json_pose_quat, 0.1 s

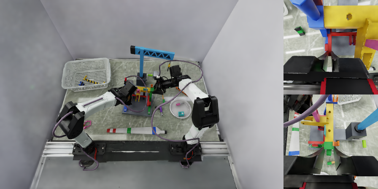R 356 -104 148, 10 86 -51, 99 -11 0, 32. L 289 76 102, 53 -7 -84, -12 -99 0, 11. Camera -150 -2 952, 50 -2 -86, 0 -100 2
{"right": {"position": [0.356, -0.104, 0.148], "rotation": [0.332, -0.647, -0.578, -0.371], "gripper": 0.032}, "left": {"position": [0.289, 0.076, 0.102], "rotation": [0.017, 0.958, -0.058, 0.279], "gripper": 0.011}}

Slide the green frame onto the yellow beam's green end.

{"right": {"position": [0.355, -0.096, 0.151], "rotation": [0.340, -0.636, -0.580, -0.378], "gripper": 0.000}, "left": {"rotation": [0.018, 0.958, -0.057, 0.279], "gripper": 0.000}}
